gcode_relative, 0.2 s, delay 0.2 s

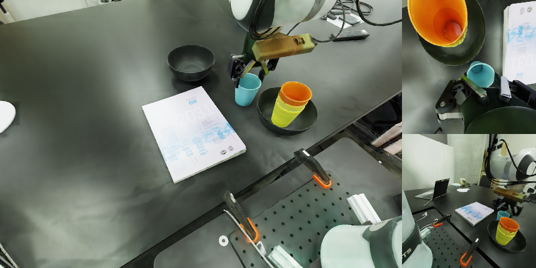R 482 -96 75, 0 0 -100, 20 98 0, 77. Camera 132 261 473, 50 -29 -82, -47 -88 2

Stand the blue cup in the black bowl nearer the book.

G91 G1 X-1.5 Y0.7 Z38.2 A0.0 B0.1 C0.0 S36.6
